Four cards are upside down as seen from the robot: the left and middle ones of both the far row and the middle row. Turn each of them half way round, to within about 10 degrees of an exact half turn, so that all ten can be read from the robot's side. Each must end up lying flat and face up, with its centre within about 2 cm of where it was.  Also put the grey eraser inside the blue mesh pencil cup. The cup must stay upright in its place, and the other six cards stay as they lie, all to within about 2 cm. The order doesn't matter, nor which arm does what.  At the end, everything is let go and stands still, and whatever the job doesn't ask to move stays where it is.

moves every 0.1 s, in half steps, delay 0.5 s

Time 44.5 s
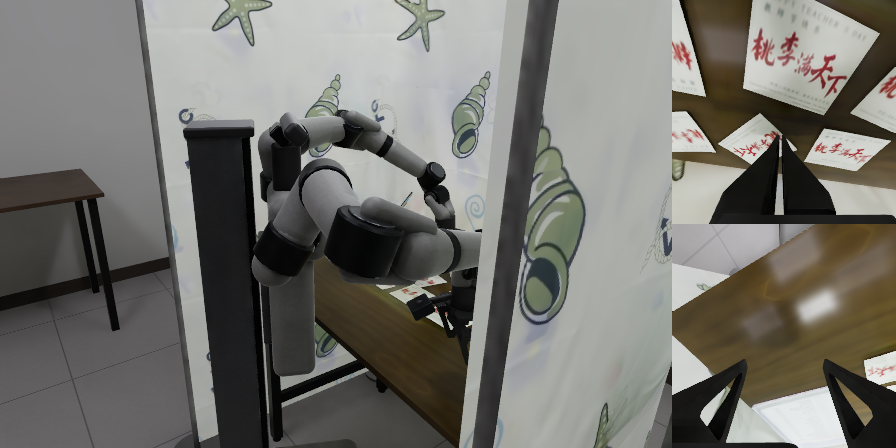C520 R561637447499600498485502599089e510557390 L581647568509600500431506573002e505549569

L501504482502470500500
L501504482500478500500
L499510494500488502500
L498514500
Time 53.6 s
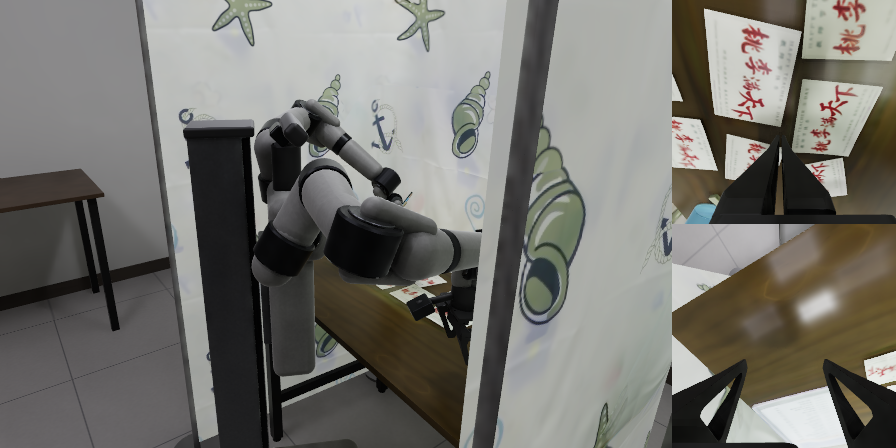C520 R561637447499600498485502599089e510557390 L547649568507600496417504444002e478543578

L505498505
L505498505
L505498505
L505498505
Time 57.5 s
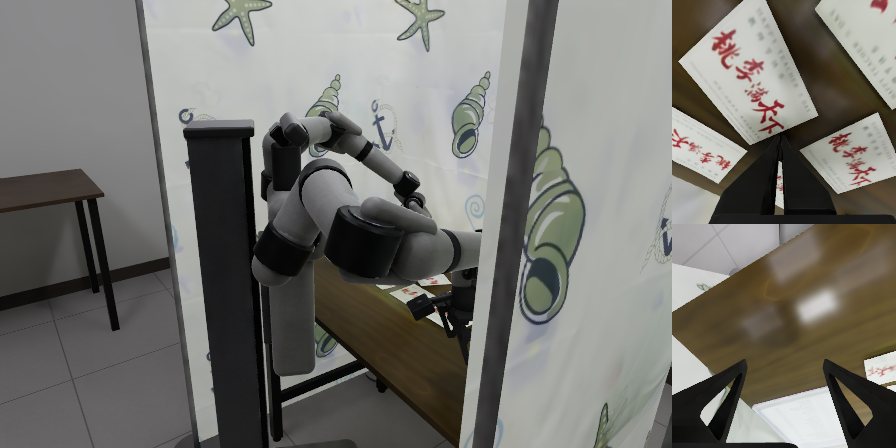C520 R561637447499600498485502599089e510557390 L567654576503600491407506535003e495551577

L517504497500540500500
L514504498500540502500
L512504500502534502500
L509504497502528500500
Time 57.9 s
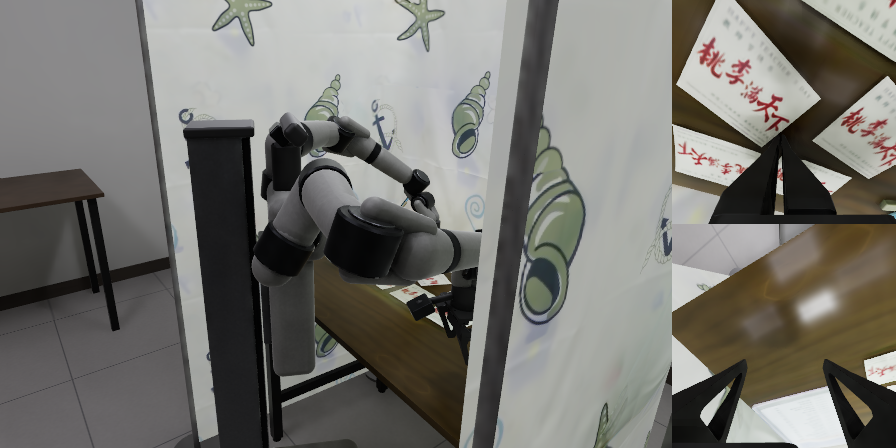C520 R561637447499600498485502599089e510557390 L570654576500600492420505559003e501554576

L504498499502514500500
L498494500
L497484504
L498478502
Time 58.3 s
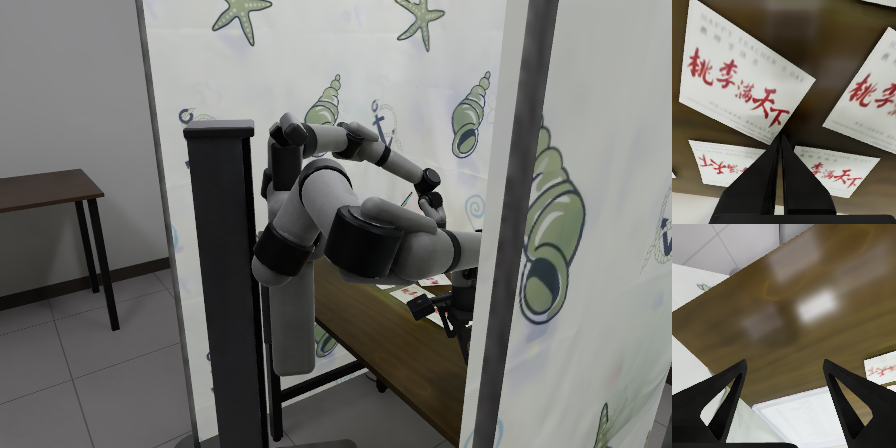C520 R561637447499600498485502599089e510557390 L573654576498600492438505578003e507558574

L491476503502490500500
L484478499502478500500
L475480502504468501500
L473480503504464503500
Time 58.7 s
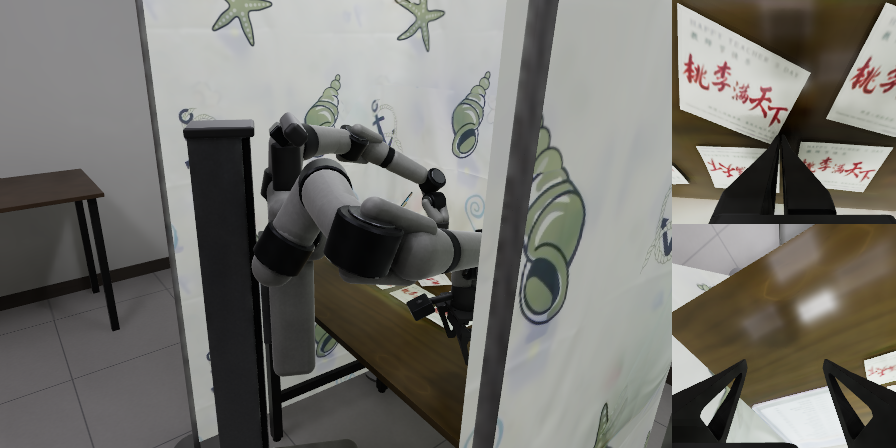C520 R561637447499600498485502599089e510557390 L575654576497600492445505583003e509559573

L474476500502462500500
L476476500502460500500
L471482501504460501500
L471488501504460501500
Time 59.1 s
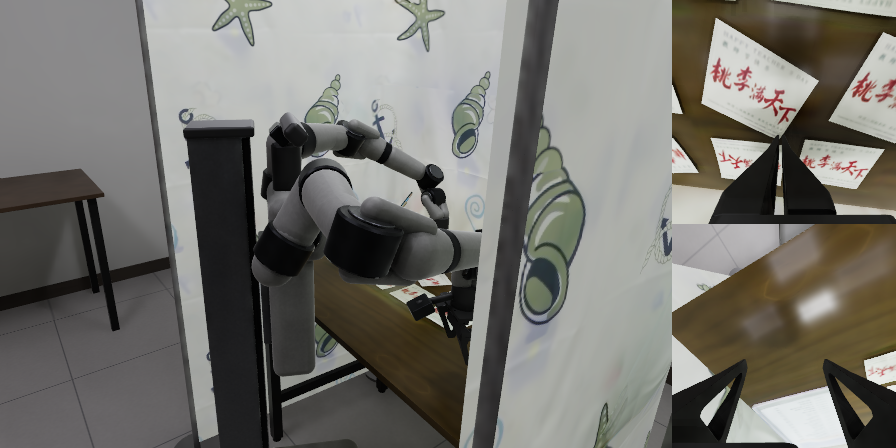C520 R561637447499600498485502599089e510557390 L574650573498600490437507578003e506555573

L470494497502462502500
L470496497502462502500
L470496497502462502500
L470496495502460502500
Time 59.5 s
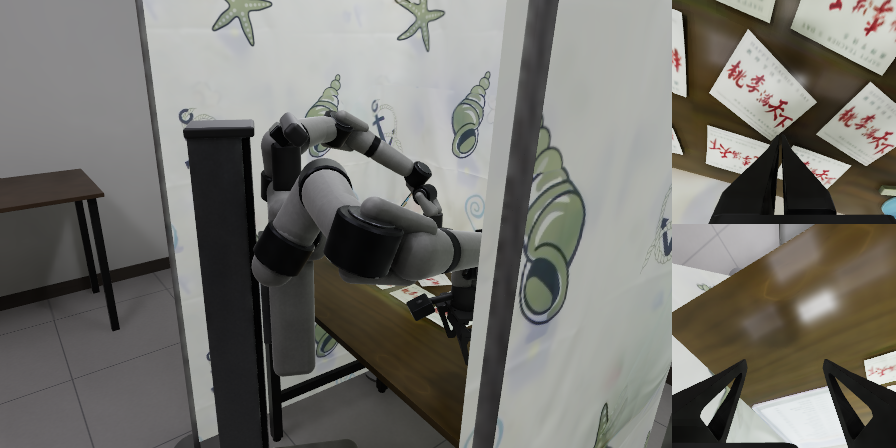C520 R561637447499600498485502599089e510557390 L570647572501600490419506558003e497550575

L472496495502460500500
L471498493502462500500
L470498495502462500500
L472498495500460500500
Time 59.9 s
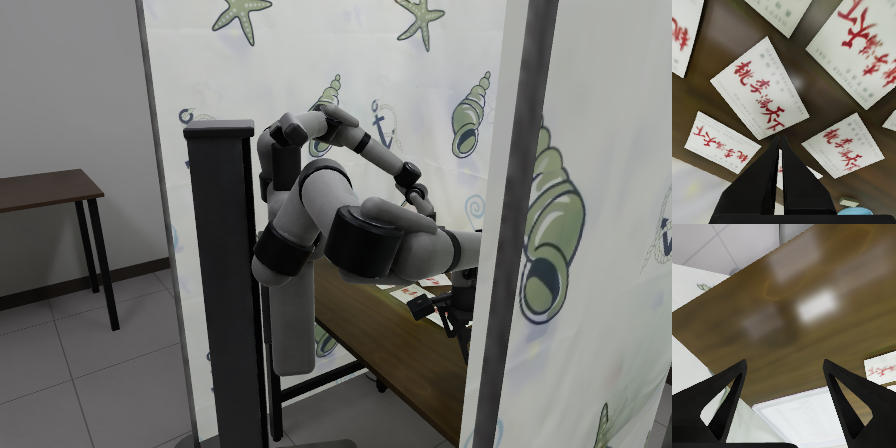C520 R561637447499600498485502599089e510557390 L565646571503600491406506534003e491546576

L473498493500460500500
L471498493502462502500
L471500493502462502500
L471502493500462500500
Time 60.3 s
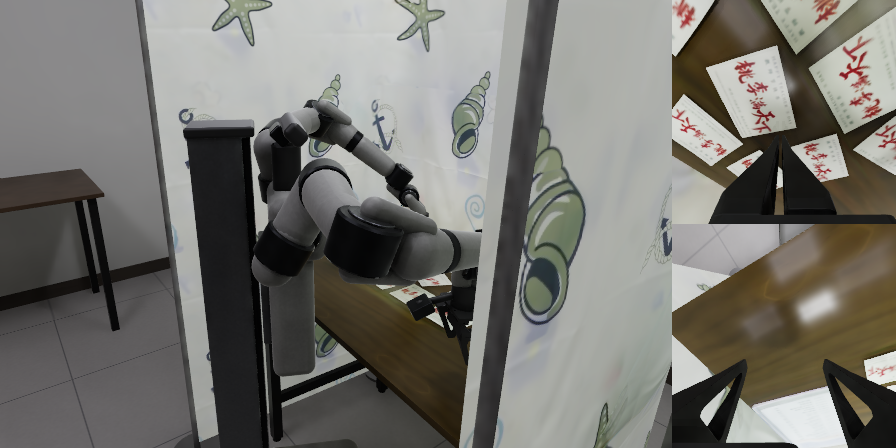C520 R561637447499600498485502599089e510557390 L560646569504600493400505506003e485543576

L471504493500460500500
L473506493500460502500
L481504495500478502500
L487502494500484500500
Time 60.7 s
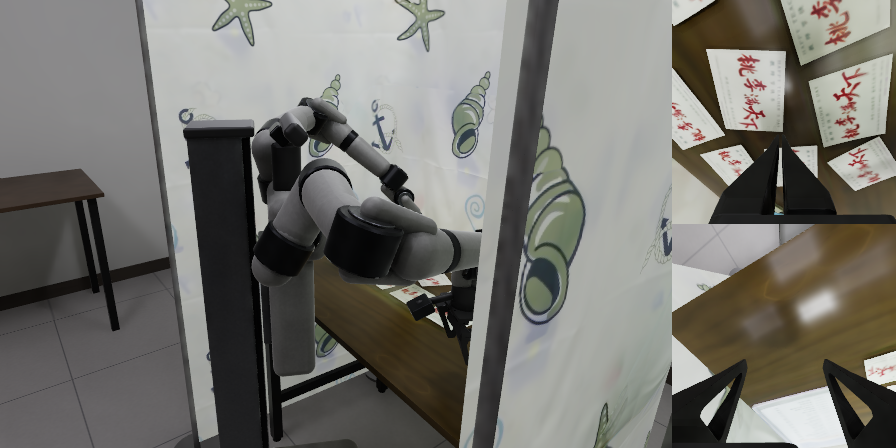C520 R561637447499600498485502599089e510557390 L556646568506600495402505479003e482542576

L485502495502480500500
L487508496500486502500
L490514496
L494516499
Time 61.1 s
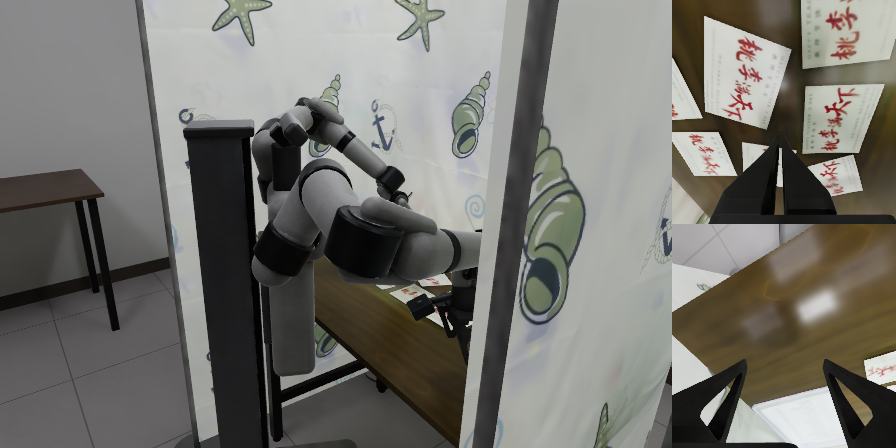C520 R561637447499600498485502599089e510557390 L551647567507600496411505454003e480542577

L496510499
L498508500
L500508500
L500506502
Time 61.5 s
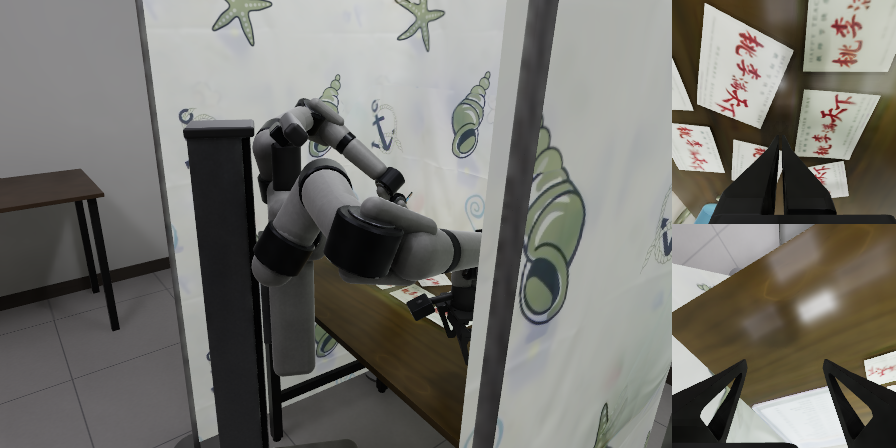C520 R561637447499600498485502599089e510557390 L549648566507600497416505446003e481542577

hold
hold
hold
hold
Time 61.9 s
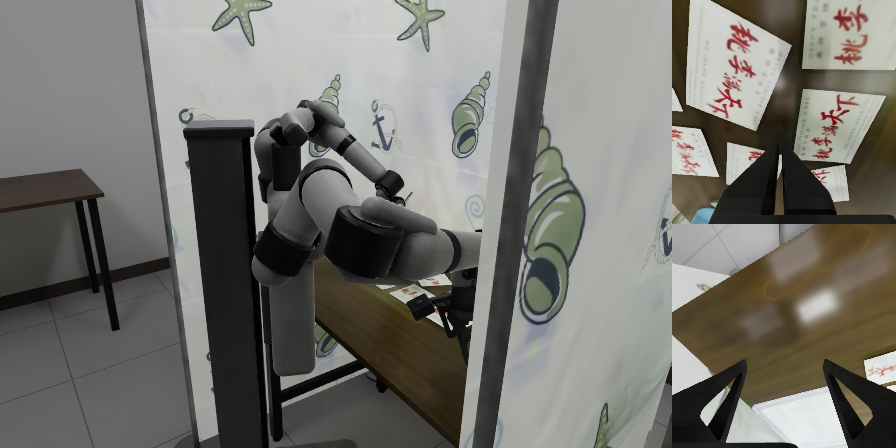C520 R561637447499600498485502599089e510557390 L548650566507600497417504445003e481543578

L512484510500516500500
L527470523500530500500
L531474532502532498500
L522488526502526498500
L511502516502522502500
L504506513501516504500
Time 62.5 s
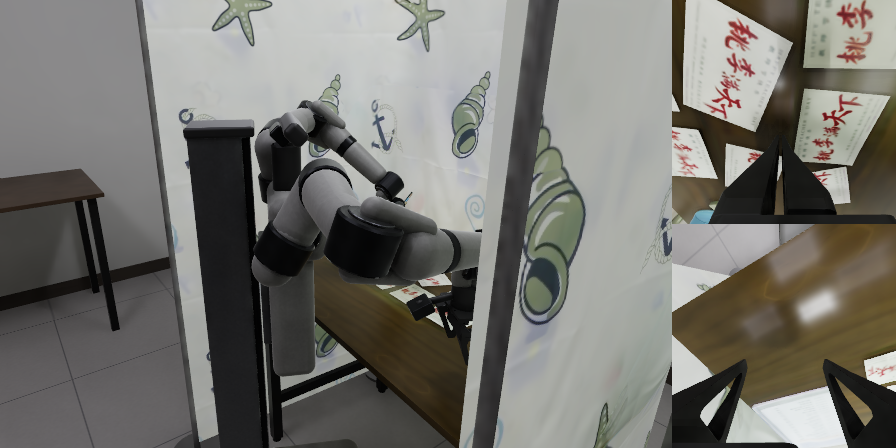C520 R561637447499600498485502599089e510557390 L549651566507600496416504446003e481544578

L498512510502508502500
L493516505
L493518503
L493516503
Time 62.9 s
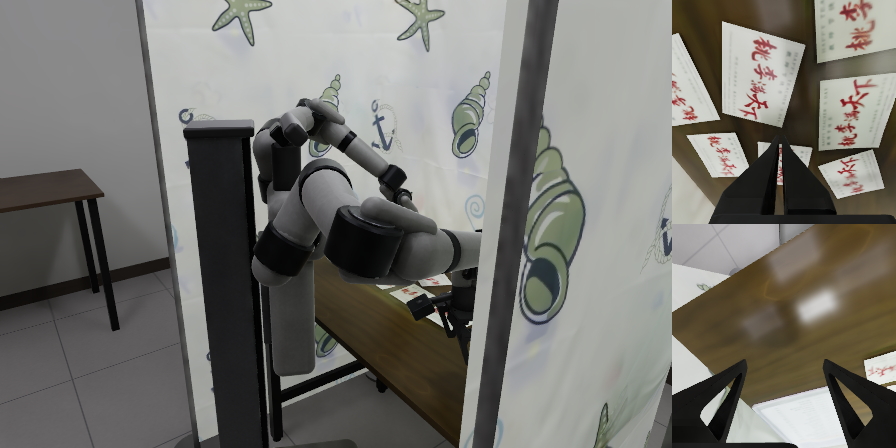C520 R561637447499600498485502599089e510557390 L556646570509599495407507463003e481542577

L495514505
L495512505
L495510505
L495506503
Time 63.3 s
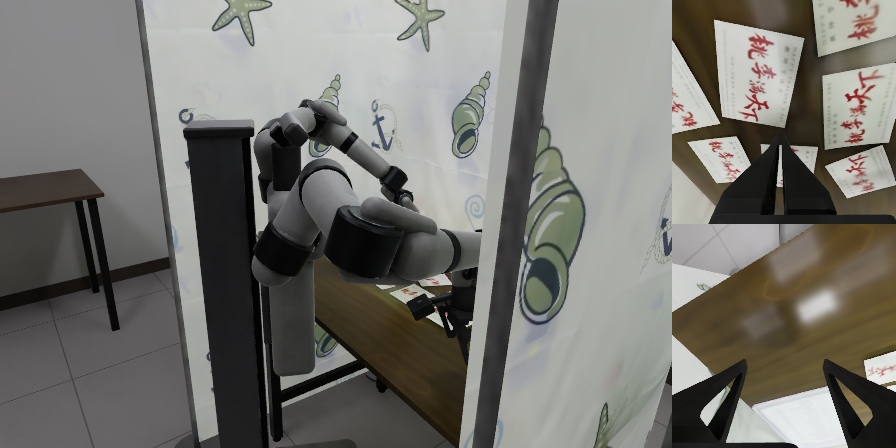C520 R561637447499600498485502599089e510557390 L556648571508600494405506468003e483543577

L495502503
L495502505
L495502505
L495502503
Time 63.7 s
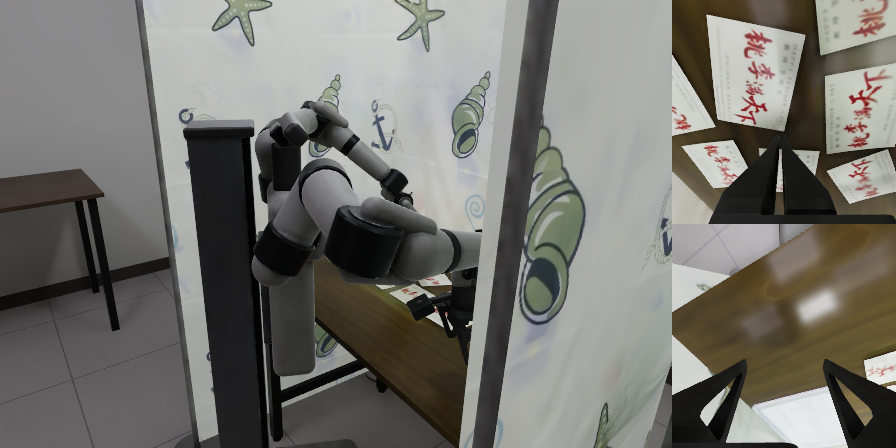C520 R561637447499600498485502599089e510557390 L556650571508600494405505468003e484544577

hold
hold
hold
L498504498
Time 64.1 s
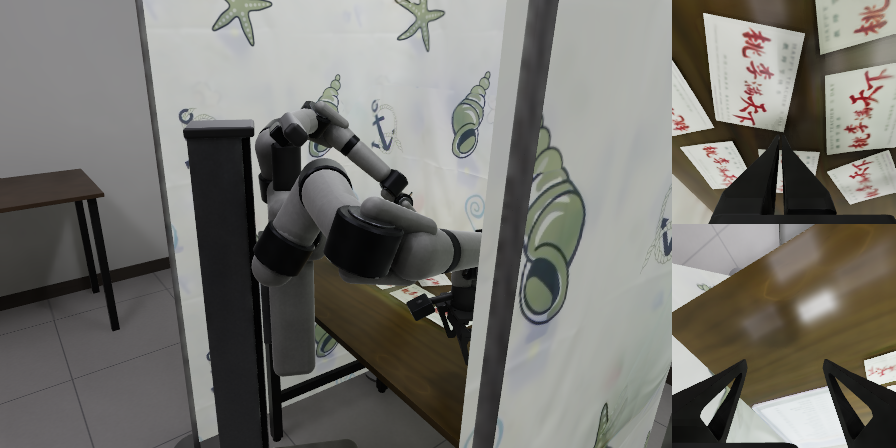C520 R561637447499600498485502599089e510557390 L556650571507600494405505468003e484544577

L497510495
L495514493
L495514495
L498510498
L498508498
L498508498
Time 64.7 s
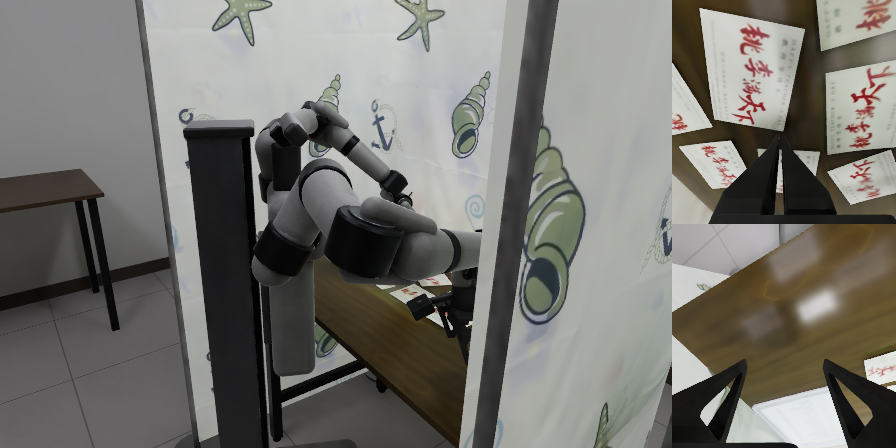C520 R561637447499600498485502599089e510557390 L556651572508600495405506468003e484544577

L500506500
L500506500
hold
hold
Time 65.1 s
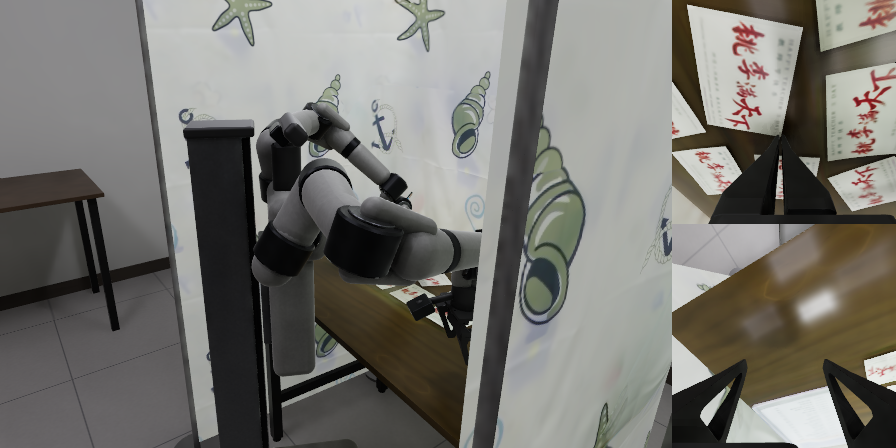C520 R561637447499600498485502599089e510557390 L555653571507600495405505469003e485545578

hold
hold
hold
hold
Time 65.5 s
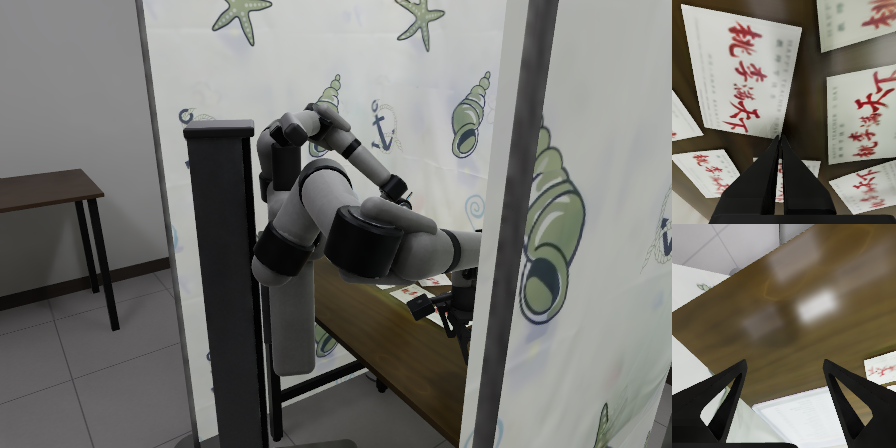C520 R561637447499600498485502599089e510557390 L556654571508600495405506469003e485546578

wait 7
L499502504500508502500
L503502507500516502500
L506502513500528502500
L507502515500536502500
L509502518502538502500
L509502516501538504500
L514502511501540504500
L518502511502540502500
L519504507500540502500
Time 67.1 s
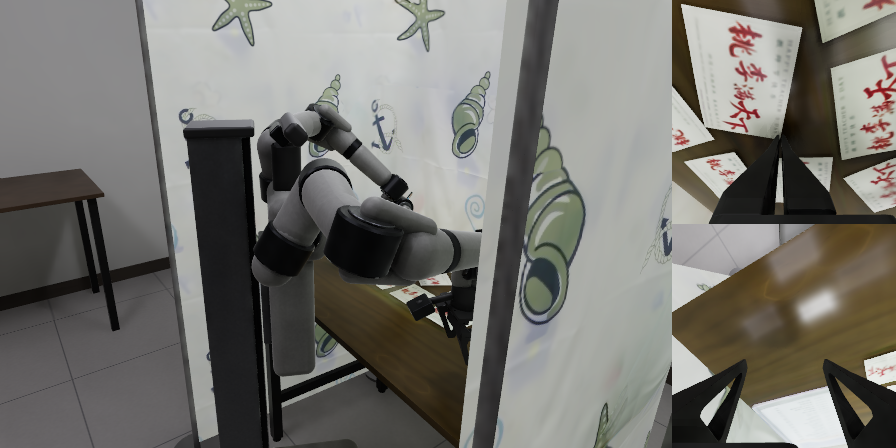C520 R561637447499600498485502599089e510557390 L558654573508599494402507483003e486546578

L519504505500540502500
L518506503501540504500
L518504501501540504500
L517506497501540504500
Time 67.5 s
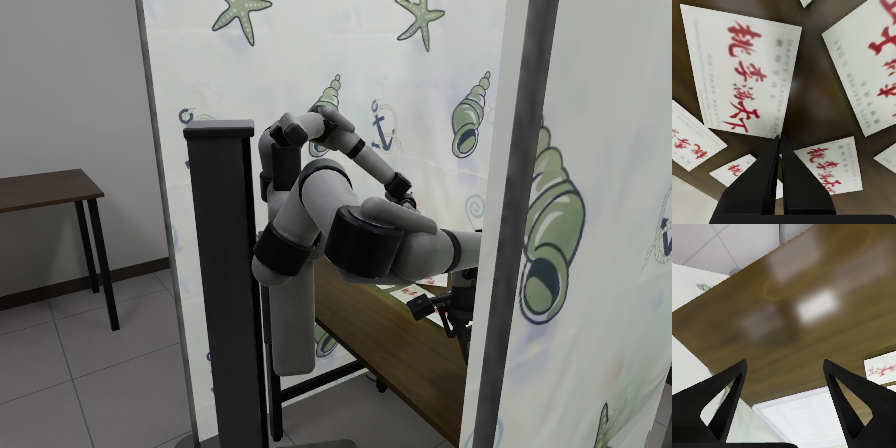C520 R561637447499600498485502599089e510557390 L561654576506600493401507511003e489548578

L515506496500540502500
L517506493500540502500
L517506493500540502500
L518506491500540502500
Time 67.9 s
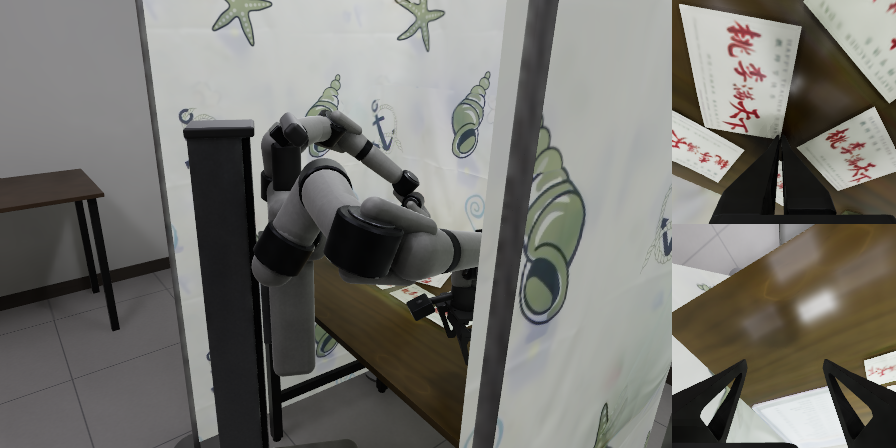C520 R561637447499600498485502599089e510557390 L566654577504600492408507538003e495550577

L518506491500540502500
L516506491500534500500
L514506490500528500500
L506500491500514502500
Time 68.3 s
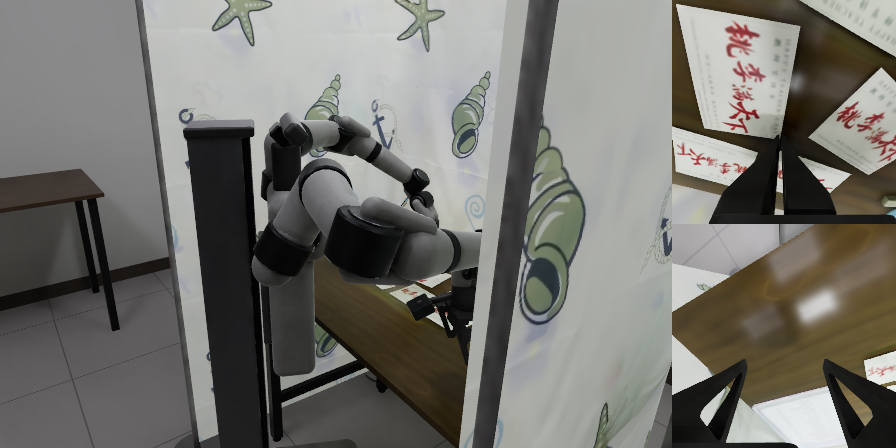C520 R561637447499600498485502599089e510557390 L570654578500600492422505563003e501554575

L501496492
L501484494
L501476494
L495474493498490500500
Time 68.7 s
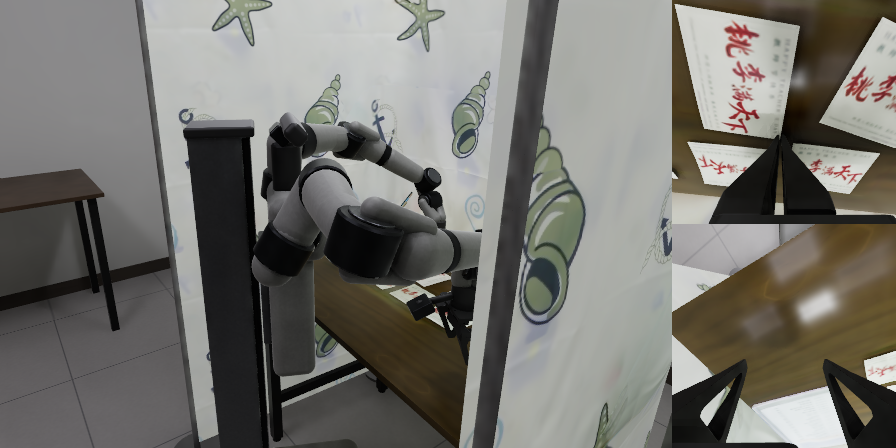C520 R561637447499600498485502599089e510557390 L573654577499600493441505580003e507557573

L493472493500478498500
L485474495502468498500
L480470497502462498500
L481468495500460498500
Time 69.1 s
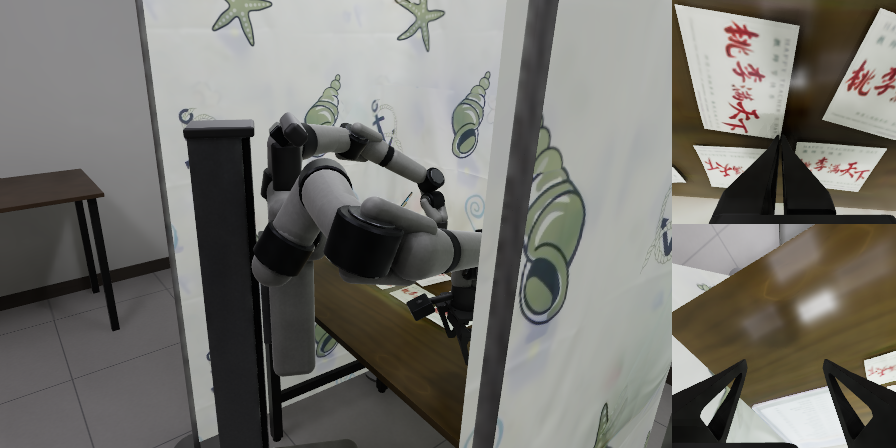C520 R561637447499600498485502599089e510557390 L574654576498600492444505583003e508557572

L481468495500460498500
L481476495502460500500
L479482492502460500500
L479486492500460500500
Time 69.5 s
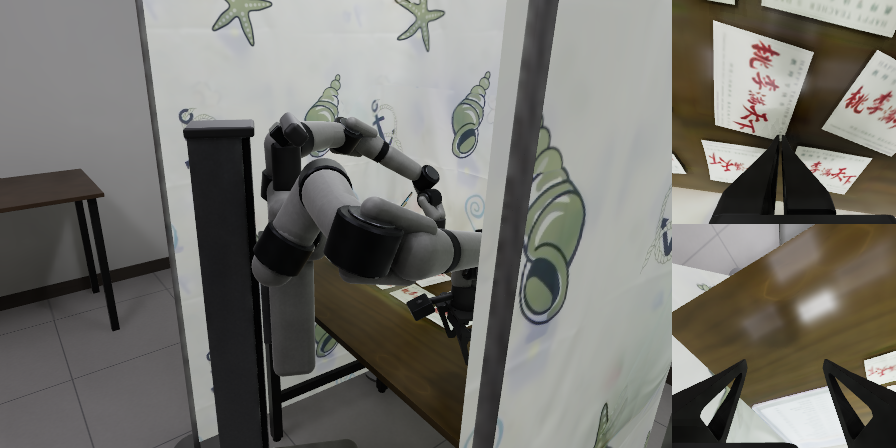C520 R561637447499600498485502599089e510557390 L571651574498600491432505573003e504553573

L477488492500460500500
L477490492500460500500
L475490490500460500500
L477490490500460498500
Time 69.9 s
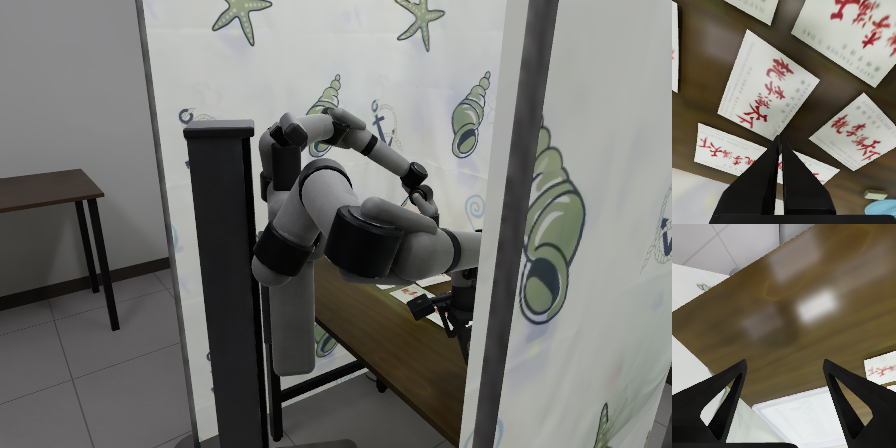C520 R561637447499600498485502599089e510557390 L567647572501600492414505551003e496548575

L477490490500460498500
L480490488500460498500
L480490488500460500500
L478490488498460500500
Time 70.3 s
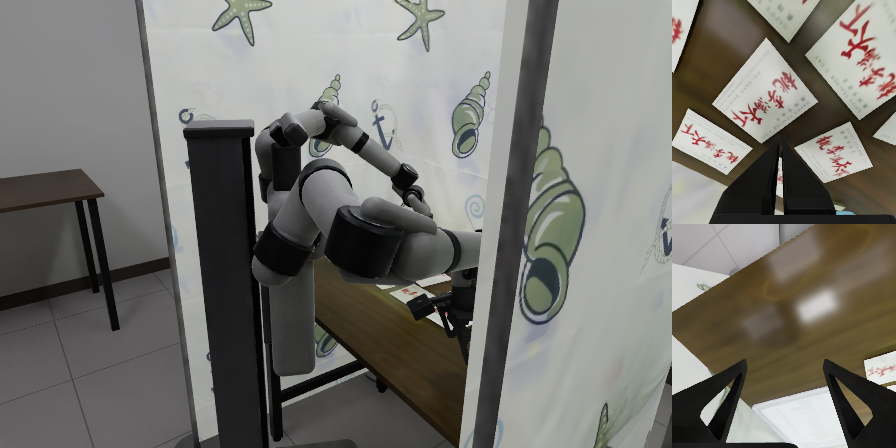C520 R561637447499600498485502599089e510557390 L563647570503600492403505526003e489544575

L477492490498460500500
L475496490500460500500
L478498488500462500500
L476498486500462500500e486504510
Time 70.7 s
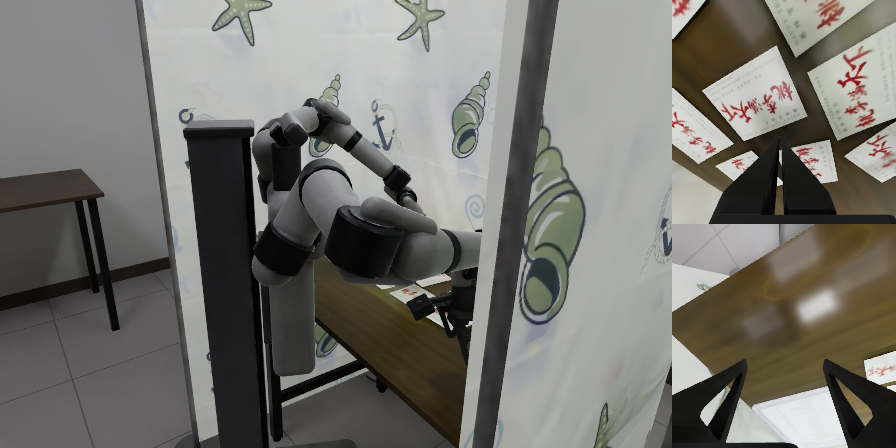C520 R561637447499600498485502599089e510557390 L558647569505600494400504498003e485542575

L478498488500460498500e488506512
L488498490498476498500
L487500492498482502500
L489498492498480500500
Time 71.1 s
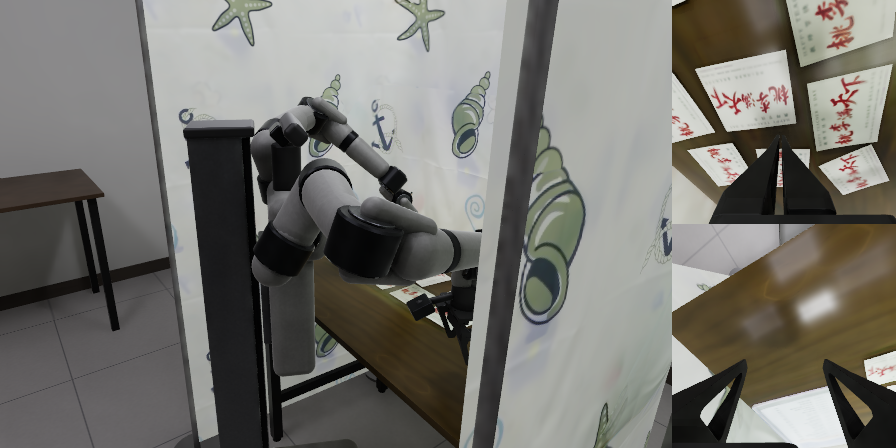C520 R561637447499600498485502599089e510557390 L554647567506600496405504470003e482541576

L491502490498486500500
L495508493
L501508496
L503504496
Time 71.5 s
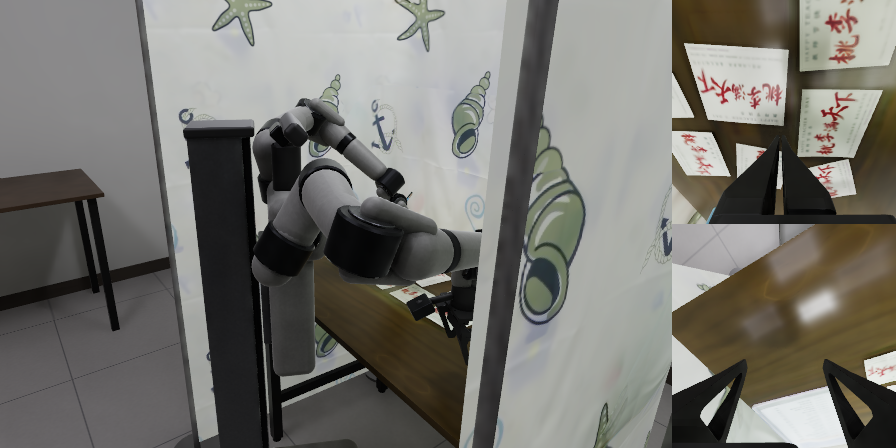C520 R561637447499600498485502599089e510557390 L550648566507600498413505451003e481542577

L503502496
L505502497
L505500497
L505496497
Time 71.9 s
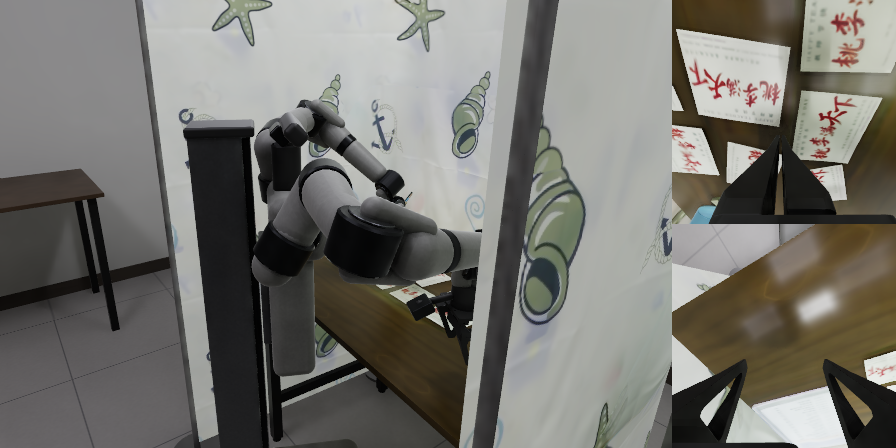C520 R561637447499600498485502599089e510557390 L548650565507600498417505445003e481543578

L505494497
L505494497
L505494497
L505492497
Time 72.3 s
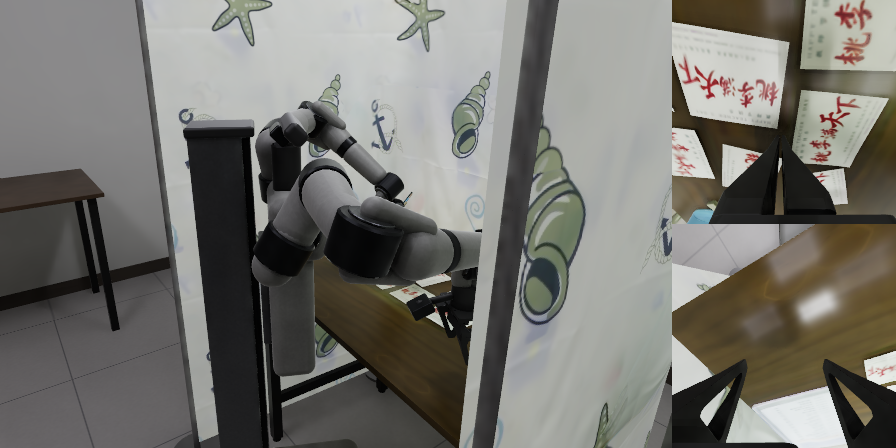C520 R561637447499600498485502599089e510557390 L548652566507600498417505444003e482544578

L504494499
L502496498
L502496500
L502496500
hold
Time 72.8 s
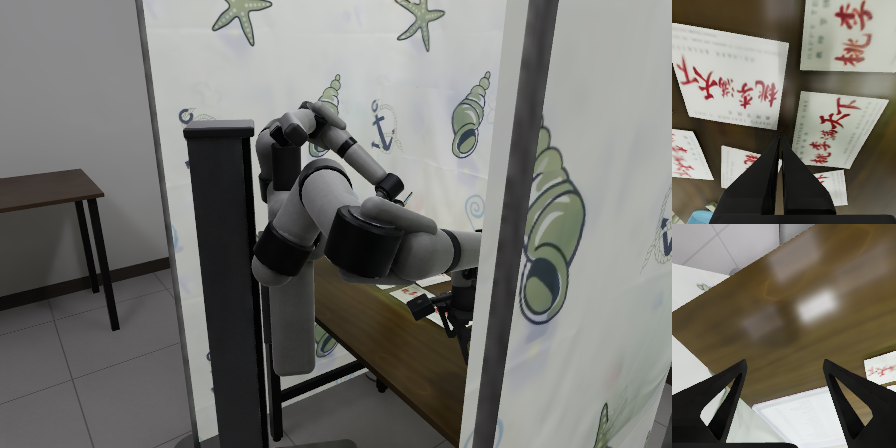C520 R561637447499600498485502599089e510557390 L548652565507600498417505444003e482544578

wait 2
L505506497
L511514494
L509514495
L500514498
L498510502
L498508500
L500506498
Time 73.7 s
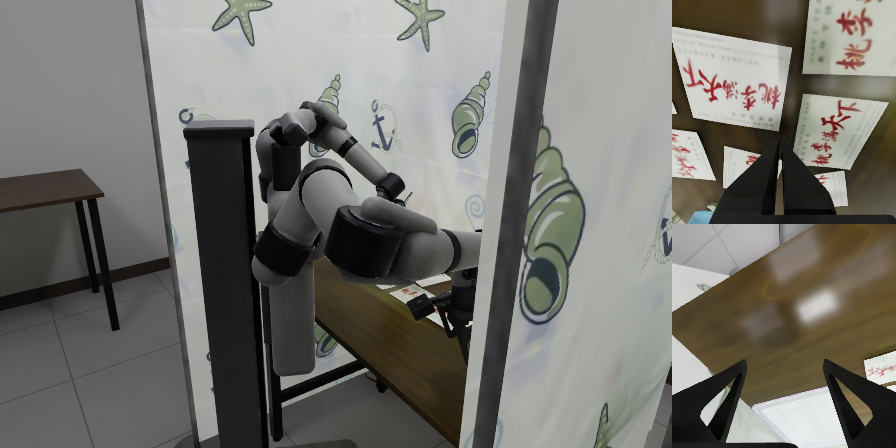C520 R561637447499600498485502599089e510557390 L549652565507600498418505444003e483545578

L500506498
L499504504500508500500
L500504510500516500500
L504502521500528500500
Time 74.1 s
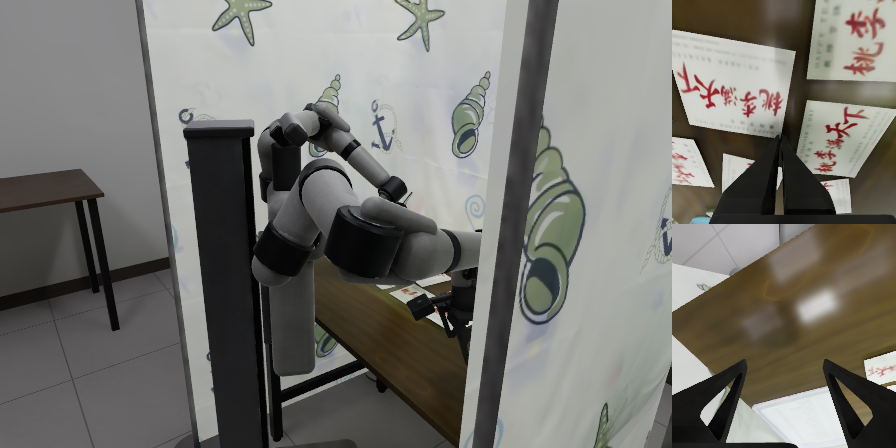C520 R561637447499600498485502599089e510557390 L550654565507600498418505444003e485546578

L501504531500534502500
L502504533502538502500
L503502529502538502500
L504504525502538502500
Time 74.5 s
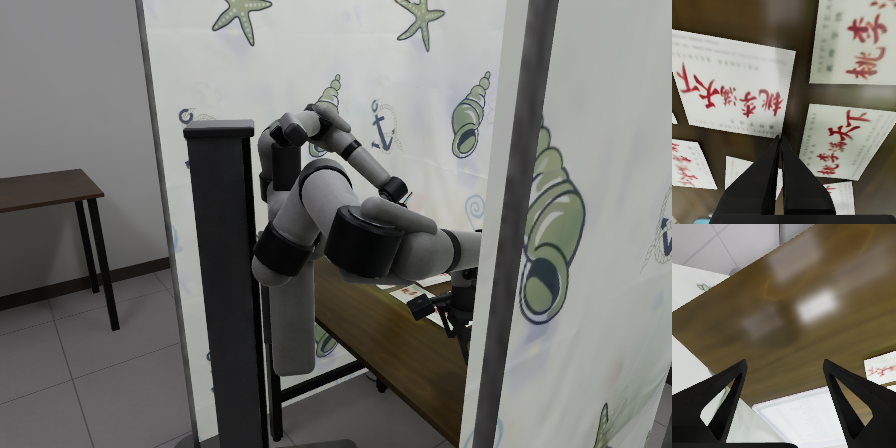C520 R561637447499600498485502599089e510557390 L551654564508600497416506446003e485546578

L504504523502538502500
L506504521502538502500
L511504518502538502500
L512506514502538502500
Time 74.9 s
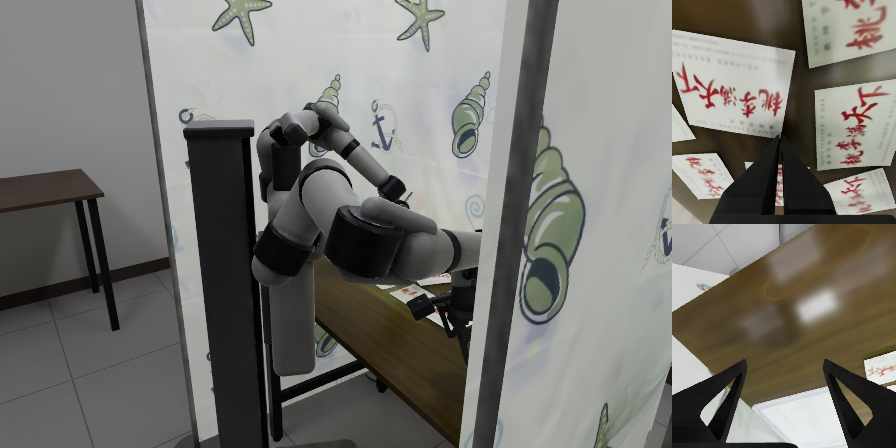C520 R561637447499600498485502599089e510557390 L554654568508600494405506468003e485545578

L512506510502540502500
L517504509502540502500
L515504507502540502500
L513504506502540502500
